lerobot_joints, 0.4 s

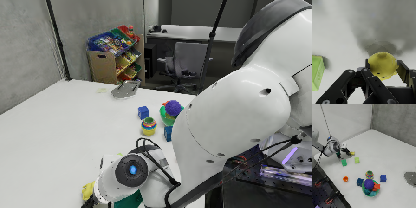R joints 64 67 -34 -108 7 183 67, 616 271 32, 53 -17 -83, 34 94 2, 51. Camera 326 550 640, 21 -81 -54, -97 -26 0
{"j1.pos": 64.1, "j2.pos": 67.0, "j3.pos": -34.2, "j4.pos": -107.7, "j5.pos": 6.5, "j6.pos": 182.8, "j7.pos": 67.1, "grip.pos": 58}

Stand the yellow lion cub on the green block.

{"j1.pos": 65.2, "j2.pos": 62.3, "j3.pos": -35.1, "j4.pos": -111.2, "j5.pos": 6.2, "j6.pos": 181.0, "j7.pos": 65.9, "grip.pos": 14}
